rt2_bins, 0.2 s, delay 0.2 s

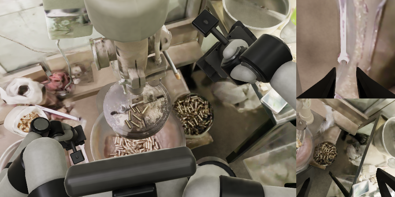R 286 -257 619, 60 -2 -80, 47 -80 37, 89. L 290 216 78, -6 -4 -100, -23 97 -3, 29. Camera -78 -10 1203, 42 -8 -91, -19 -98 0

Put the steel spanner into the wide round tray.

0 128 128 128 128 128 128 3 128 128 125 128 128 128 170
